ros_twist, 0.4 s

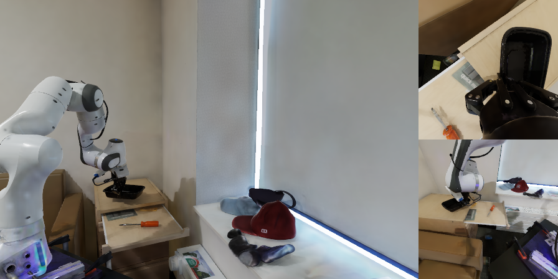R 636 285 60, 24 23 -94, 92 26 30, 11. Camera -376 -806 558, 88 45 -12, 46 -89 1

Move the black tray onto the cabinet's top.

twist: {linear: {x: 0.137, y: 0.142, z: -0.003}, angular: {x: 0.00, y: 0.00, z: 0.01}}
gripper: {position: 0.000}
